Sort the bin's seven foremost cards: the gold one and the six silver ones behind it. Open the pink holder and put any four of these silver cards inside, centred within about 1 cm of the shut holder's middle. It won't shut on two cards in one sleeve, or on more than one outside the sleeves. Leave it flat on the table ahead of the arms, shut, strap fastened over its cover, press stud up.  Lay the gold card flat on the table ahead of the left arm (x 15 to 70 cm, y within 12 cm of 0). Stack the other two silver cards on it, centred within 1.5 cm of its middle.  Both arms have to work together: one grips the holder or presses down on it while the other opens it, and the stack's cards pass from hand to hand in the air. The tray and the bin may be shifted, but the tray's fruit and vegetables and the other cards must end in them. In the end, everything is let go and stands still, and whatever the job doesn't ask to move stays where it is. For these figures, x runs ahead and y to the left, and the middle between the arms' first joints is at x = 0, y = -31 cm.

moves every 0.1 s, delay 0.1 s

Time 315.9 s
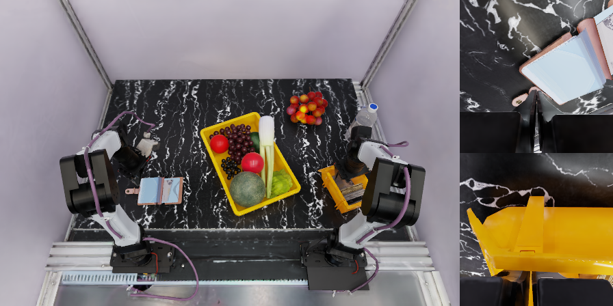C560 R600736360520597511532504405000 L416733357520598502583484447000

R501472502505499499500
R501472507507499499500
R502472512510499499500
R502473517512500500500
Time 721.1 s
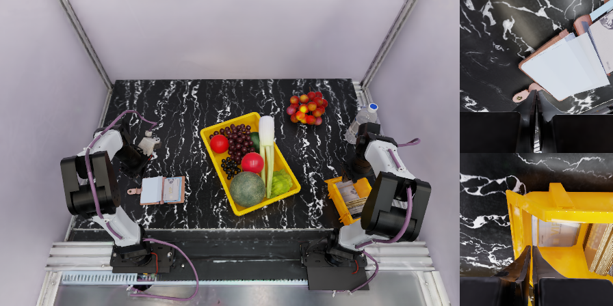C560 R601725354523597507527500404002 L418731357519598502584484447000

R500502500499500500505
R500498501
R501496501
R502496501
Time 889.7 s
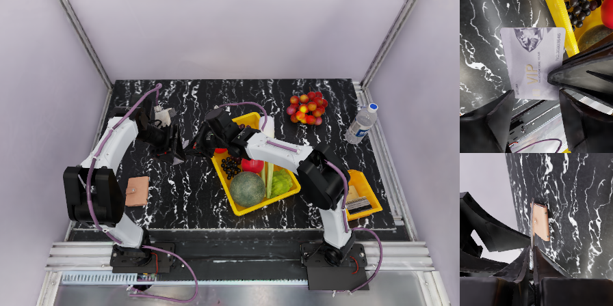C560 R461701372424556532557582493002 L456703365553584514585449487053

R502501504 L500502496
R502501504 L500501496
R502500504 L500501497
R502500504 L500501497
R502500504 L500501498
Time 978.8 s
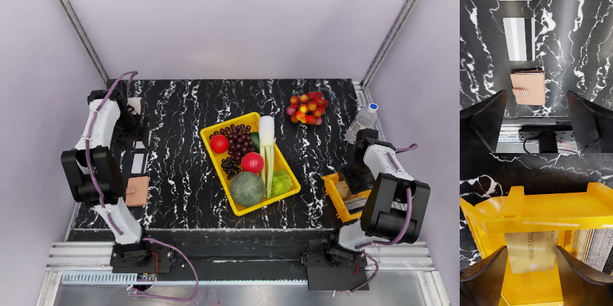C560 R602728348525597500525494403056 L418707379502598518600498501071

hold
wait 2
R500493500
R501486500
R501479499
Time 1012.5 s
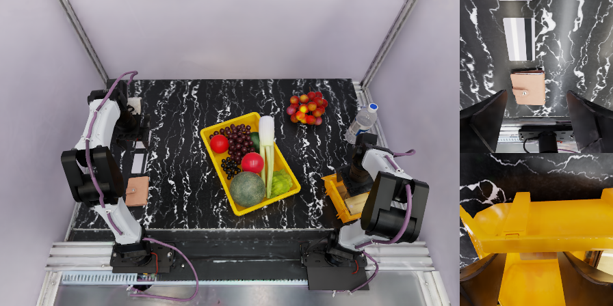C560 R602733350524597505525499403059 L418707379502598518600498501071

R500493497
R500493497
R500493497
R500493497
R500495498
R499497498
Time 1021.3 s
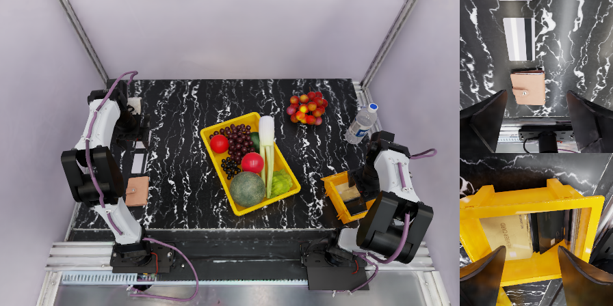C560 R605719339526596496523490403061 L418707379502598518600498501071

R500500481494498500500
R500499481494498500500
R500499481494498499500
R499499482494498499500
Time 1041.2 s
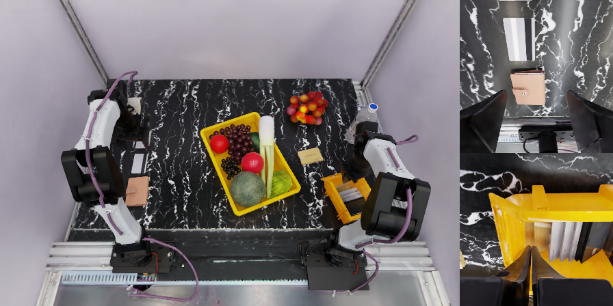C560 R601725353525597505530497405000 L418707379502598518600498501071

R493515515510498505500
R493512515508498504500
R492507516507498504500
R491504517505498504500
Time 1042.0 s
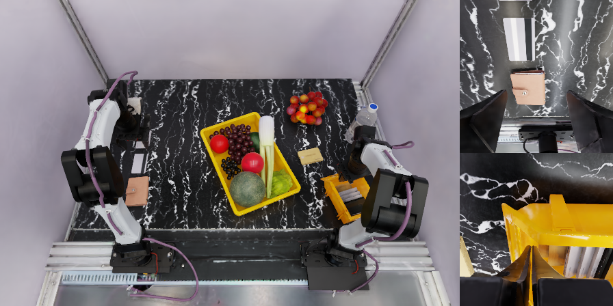C560 R600730358523597512530504405000 L418707379502598518600498501071

R489497525504499503500
R489497524504499503500
R488498524504499503500
R489497525504499503500
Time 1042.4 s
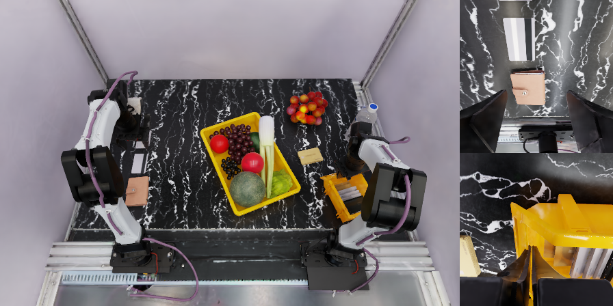C560 R599731361523597512531504405000 L418707379502598518600498501071

R490497522504499503500
R491497519504500503500
R493497511502500502500
R495496505501499502500
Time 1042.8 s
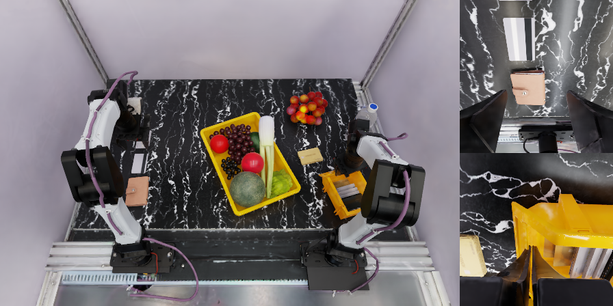C560 R598730363523597512531504405000 L418707379502598518600498501071

R496491501497499501514
R497486497494499500509
R498480494489499498518
R499478493487499497509
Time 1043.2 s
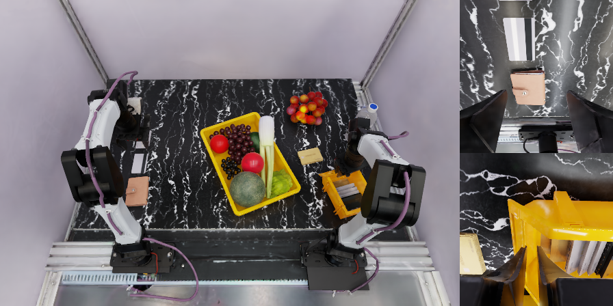C560 R598728363523597509530502405011 L418707379502598518600498501071

R498479488484499496517
R498481484482499496511
R498484482483500497514
R498487483484500497507
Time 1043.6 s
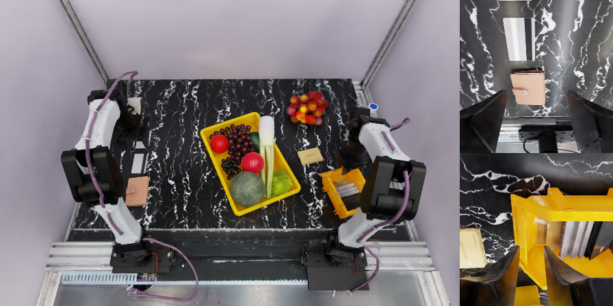C560 R599721362527596500531492405029 L418707379502598518600498501071

R497492486488500498505
R496496490491500499500
R496499493494499500500
R496499496496499500500
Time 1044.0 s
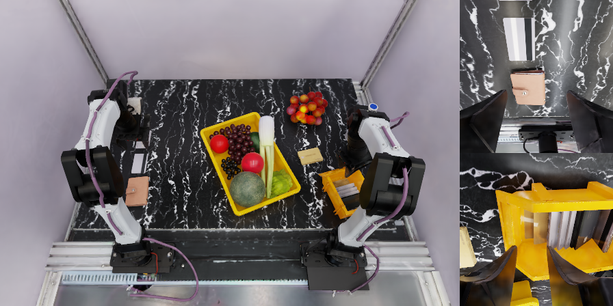C560 R600719359529595491530482406034 L418707379502598518600498501071

R497499499497499500500
R497499499
R497500500
R498500500
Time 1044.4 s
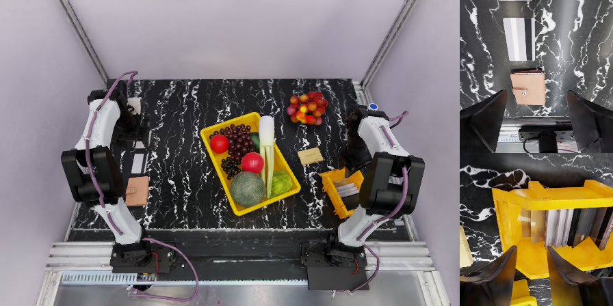C560 R599718359529595490531480407034 L418707379502598518600498501071

hold
hold
hold
hold
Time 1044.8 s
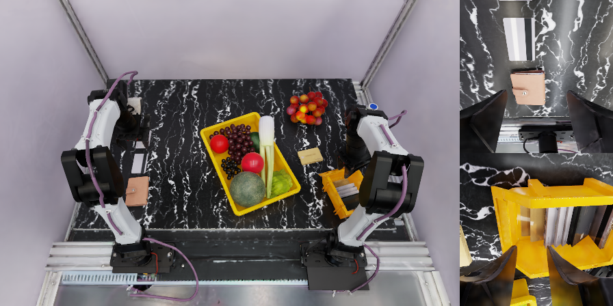C560 R599718359529595488531479407034 L418707379502598518600498501071

hold
R501502497497500499500
R502505494494500498500
R503508489489500497507
R504510484485500496507
R505511482483500495509
R506511480482500494505
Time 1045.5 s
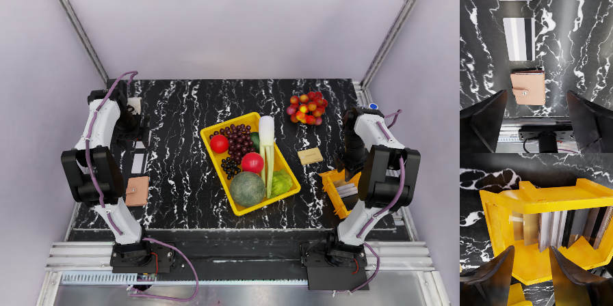C560 R600721356532592479530469410041 L418707379502598518600498501071

R505511483487500495500
R504510486491501496500
R503510489494501497500
R502512489494500498500
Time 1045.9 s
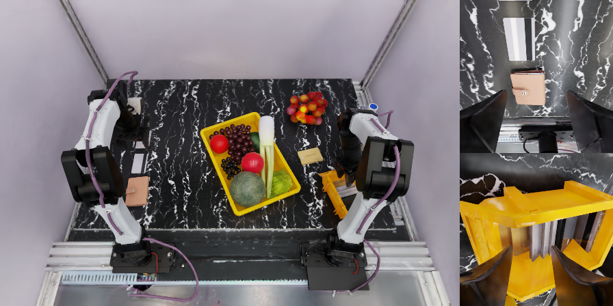C560 R601725353536588468528458414044 L418707379502598518600498501071

R502516487494500499500
R501518487494500499500
R501514488495500499500
R501510491497500499500
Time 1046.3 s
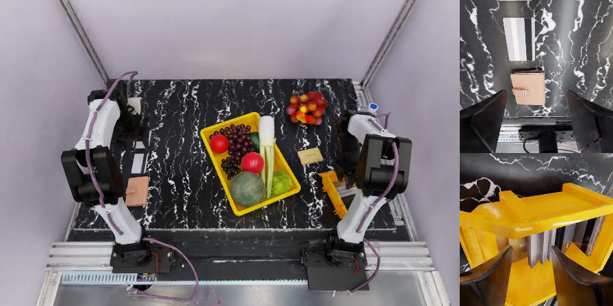C560 R601727352537586465528454416044 L418707379502598518600498501071

R500507493
R500506492
R500506492
R499505492
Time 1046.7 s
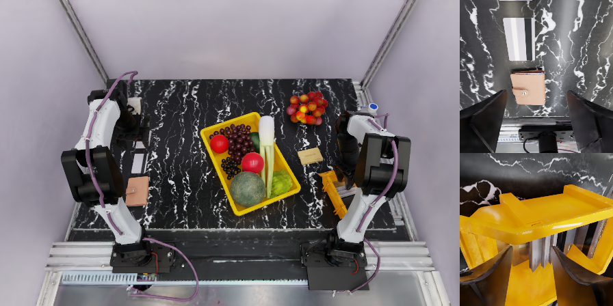C560 R602728352537586464527453416044 L418707379502598518600498501071

R499504493
R500502497
hold
hold
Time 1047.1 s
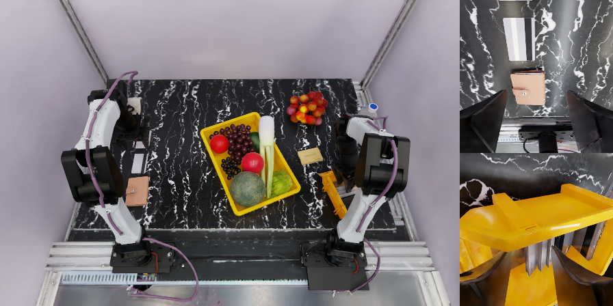C560 R601730350537585463527452417044 L418707379502598518600498501071

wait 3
R500498497
R501498495499500500500
R502497493498500500506
R503495494499500499506
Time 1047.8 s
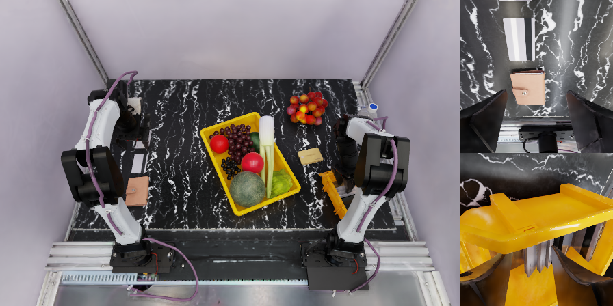C560 R601730349537585462527451417046 L418707379502598518600498501071

R503494493
R503494492
R503493492
R503492494
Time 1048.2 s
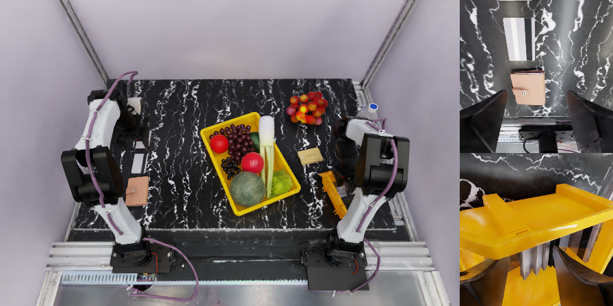C560 R602730347538584461527449418049 L418707379502598518600498501071

R503491495
R504491494
R504490494
R504490493
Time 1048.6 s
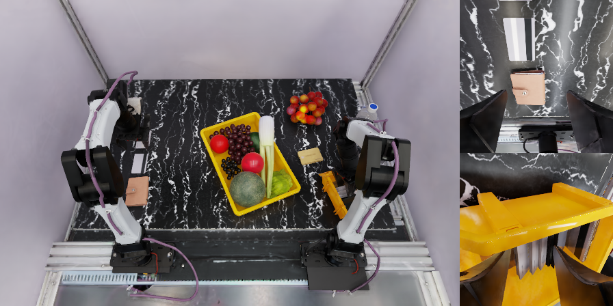C560 R602730346538584462527450418049 L418707379502598518600498501071

R505489493
R505489492
R505489491
R505488490
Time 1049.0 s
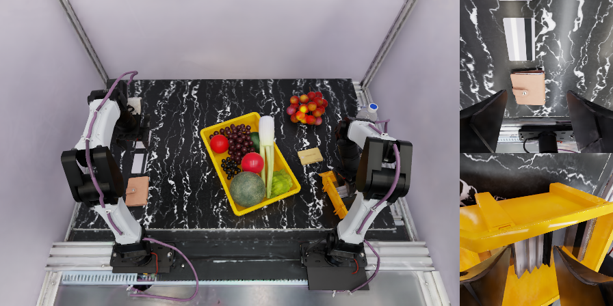C560 R602729346538584463527451417050 L418707379502598518600498501071

R505488489
R505488488
R505488487
R505488486497499501500
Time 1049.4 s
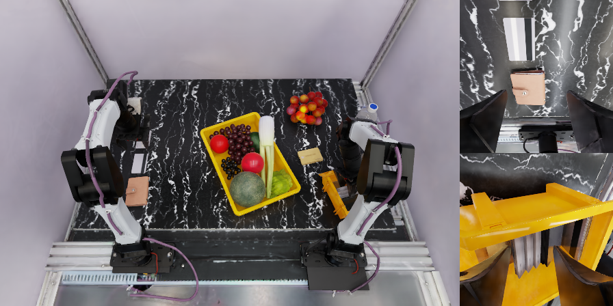C560 R602728345538585463526452416050 L418707379502598518600498501071

R505488487497499501500
R504489489497499501500
R504490490497499501500
R503491490497499501500
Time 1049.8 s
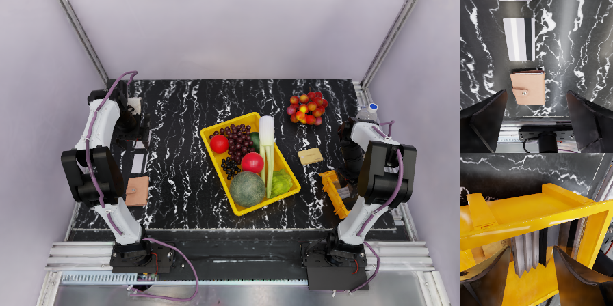C560 R603727344538585464526452416050 L418707379502598518600498501071

R503491490497499501500
R503491490497499501500
R503492491497499501500
R502495493
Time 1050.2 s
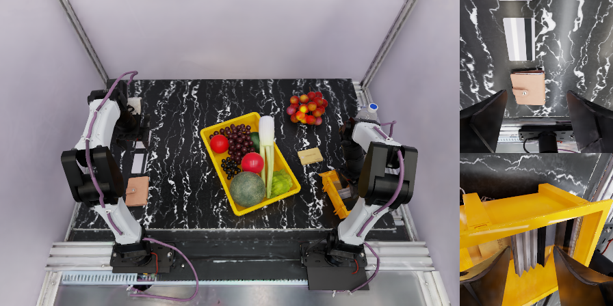C560 R603726343538585463527452416050 L418707379502598518600498501071

R501498496
hold
hold
hold
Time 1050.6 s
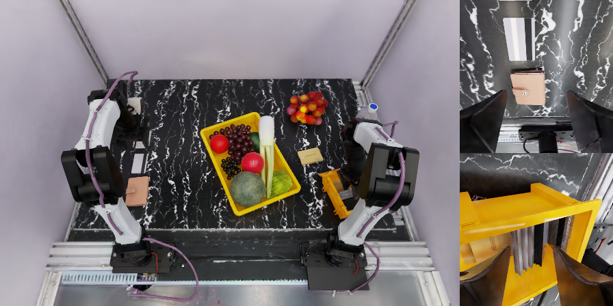C560 R604724342538584462528450418050 L418707379502598518600498501071

hold
R500500500500501500495
R500500498501501500495
R501500497501500500494
R501499496
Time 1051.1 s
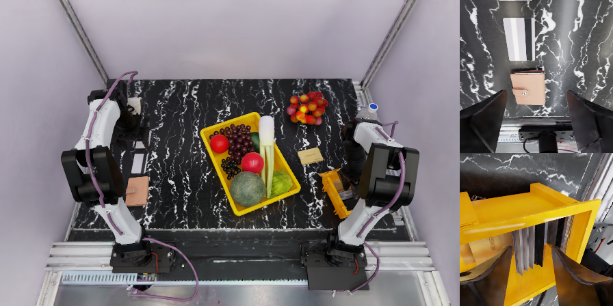C560 R604725341538584461528450418045 L418707379502598518600498501071

R501498498
R502498499503500500500
R502499499503500500495
R502500498504500500495
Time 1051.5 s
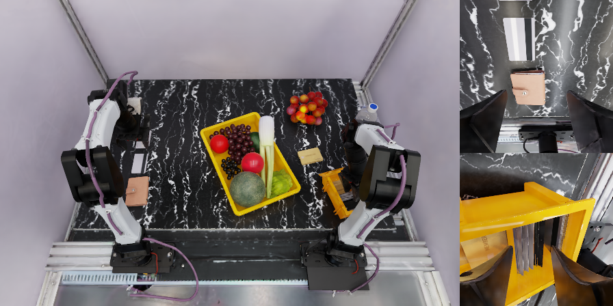C560 R604724339537584461528450418044 L418707379502598518600498501071

R502500500504500500495
R502501501505500501500
R503502503506500501500
R502503503506500501500
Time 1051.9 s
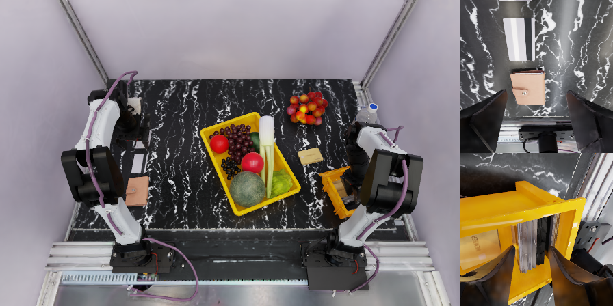C560 R605723337537584461528450418039 L418707379502598518600498501071

R502503505507500500500
R501504508507500500500
R501505509507500500500
R502505508506500500500
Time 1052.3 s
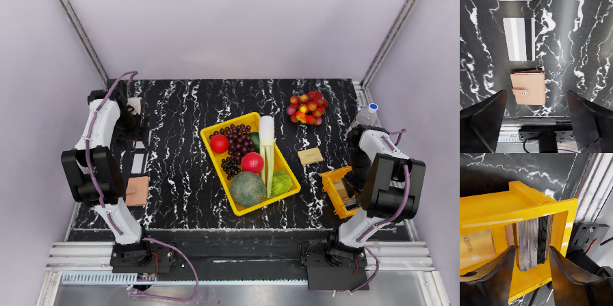C560 R605723335537585462528451417039 L418707379502598518600498501071

R502505507506500501495
R502504506506500501495
R501504506505500501500
R500503507504500501500
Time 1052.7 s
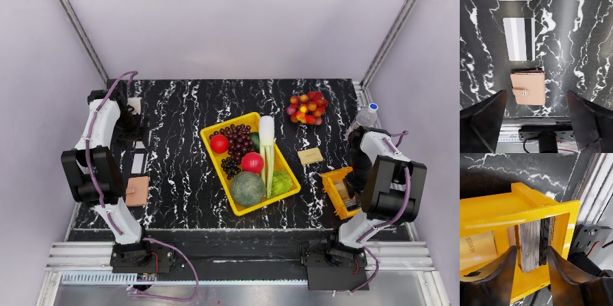C560 R606723335537586464528453416035 L418707379502598518600498501071

R499503507504500501500
R499503507504500501500
R499503507504501501500
R499503507504501501500
R499503507503501501500
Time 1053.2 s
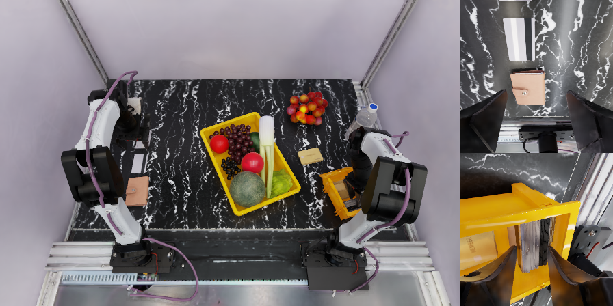C560 R606723335537586465529454416035 L418707379502598518600498501071

R499503506503501501500
R498502505
R498502503
R498501502
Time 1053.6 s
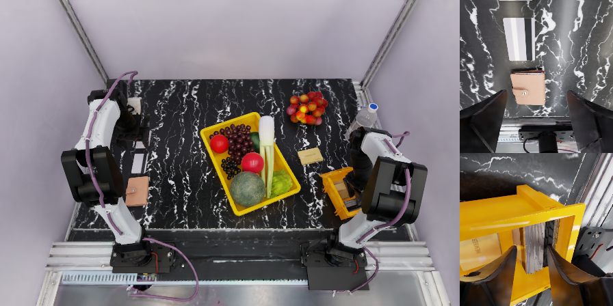C560 R606724336537587467528456415035 L418707379502598518600498501071

hold
hold
hold
hold
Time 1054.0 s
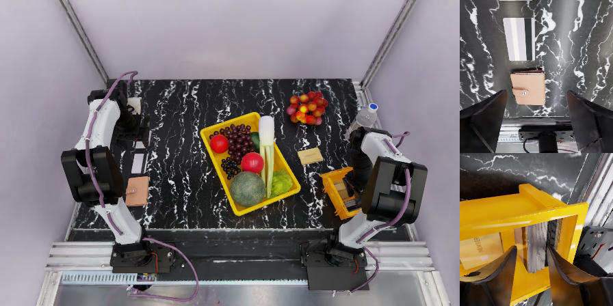C560 R606724336536588467528457415035 L418707379502598518600498501071

R499495503
R498491506501500500500
R496489514505499501500
R494488521509499502500
R492489528514500503500
R490490532517500504500
R490495534521500505508
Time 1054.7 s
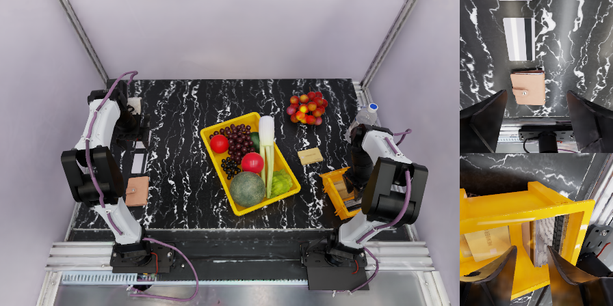C560 R604723340533590472529462412035 L418707379502598518600498501071

R490499535523500506508
R492506530523499506514
R493512521520499506509
R495517513515498505514
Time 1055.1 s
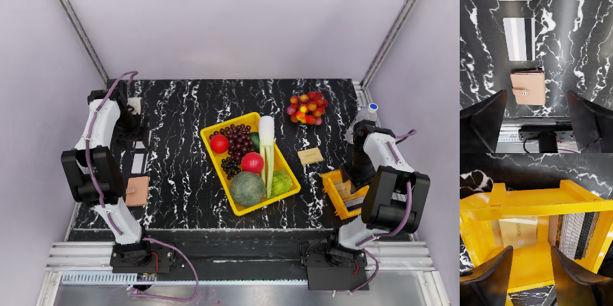C560 R602723347528595490530481406046 L418707379502598518600498501071

R498516510513499503509
R500510511510498502506
R501504511508498500500
R502500511506498500500
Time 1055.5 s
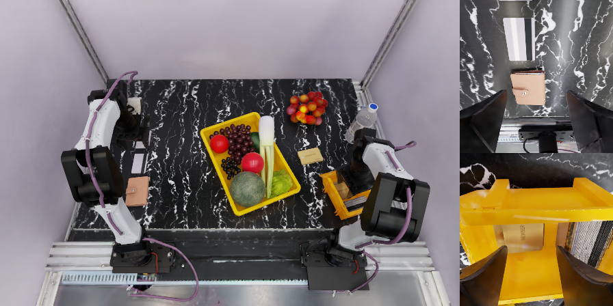C560 R600728347524597498530490405057 L418707379502598518600498501071

R502499508504499500500
R502499505503499500500
R502499504
R501499504
